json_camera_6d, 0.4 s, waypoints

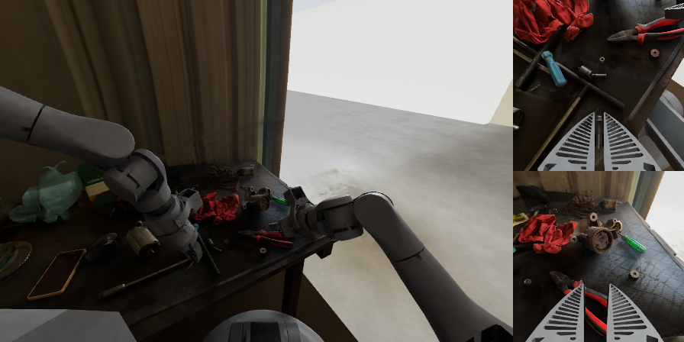R 75 191 735, -29 29 91, 92 -16 35, 39. L -180 253 608, 12 74 66, 90 19 -38, 11. Base. Camera 584, 0 -89 -47
{"right": {"position": [0.075, 0.191, 0.735], "rotation": [-0.250, -0.942, 0.222, 0.923, -0.163, 0.348], "gripper": 0.039}, "left": {"position": [-0.180, 0.253, 0.608], "rotation": [0.408, -0.647, 0.644, 0.905, 0.192, -0.381], "gripper": 0.011}, "base": [0.000, 0.000, 0.000]}

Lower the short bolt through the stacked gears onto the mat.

{"right": {"position": [0.040, 0.228, 0.677], "rotation": [-0.390, -0.916, 0.097, 0.791, -0.279, 0.544], "gripper": 0.041}, "left": {"position": [-0.200, 0.272, 0.595], "rotation": [0.623, -0.604, 0.498, 0.754, 0.296, -0.586], "gripper": 0.007}, "base": [0.000, 0.000, 0.000]}
